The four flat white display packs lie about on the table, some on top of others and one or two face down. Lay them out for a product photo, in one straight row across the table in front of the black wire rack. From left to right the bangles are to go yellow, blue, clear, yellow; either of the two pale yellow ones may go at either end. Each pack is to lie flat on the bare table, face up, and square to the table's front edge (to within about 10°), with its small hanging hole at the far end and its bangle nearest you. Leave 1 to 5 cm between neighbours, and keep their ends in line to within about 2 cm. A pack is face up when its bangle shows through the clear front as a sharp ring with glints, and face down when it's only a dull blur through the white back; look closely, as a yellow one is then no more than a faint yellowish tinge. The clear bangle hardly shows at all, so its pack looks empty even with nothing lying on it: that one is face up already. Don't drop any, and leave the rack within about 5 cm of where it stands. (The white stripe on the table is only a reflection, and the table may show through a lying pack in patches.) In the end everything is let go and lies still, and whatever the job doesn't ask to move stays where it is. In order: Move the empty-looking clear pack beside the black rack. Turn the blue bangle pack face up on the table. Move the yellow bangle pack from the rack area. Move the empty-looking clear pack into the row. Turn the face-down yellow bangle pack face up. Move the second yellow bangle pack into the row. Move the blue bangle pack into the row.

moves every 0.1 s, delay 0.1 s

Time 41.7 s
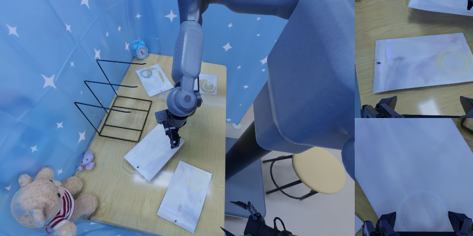C560 R489683321484599493464501593074e512566404 L540669247440572537551499586090e650555219

hold
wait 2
R507500506500504500500
R513499513500508500500
R528500525500515499500
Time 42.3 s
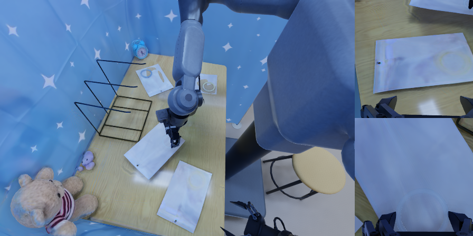C560 R490682321484598494466500594074e513566405 L540669247440572537551499586090e650555219

R539500535500521499500
R550501543499525499500
R553502547499527498500
R556504549500527498500
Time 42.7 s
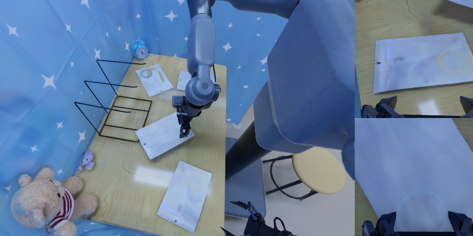C560 R505681336482598499500501600074e521569418 L540669247440572537551499586090e650555219

R554504548500527499500
R556506547500526498500
R554506548500526498500e539503534
R546511540500522498500e536504528
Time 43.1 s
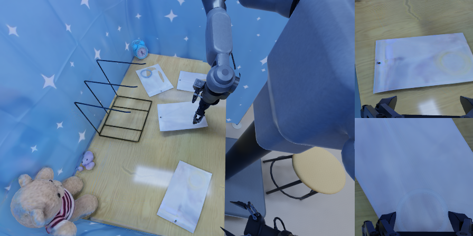C560 R525682354483598506540502592074e535572432 L540669247440572537551499586090e650555219

R538516533500518498500
R525519521500511499500
R515520512501505499500
R506515505
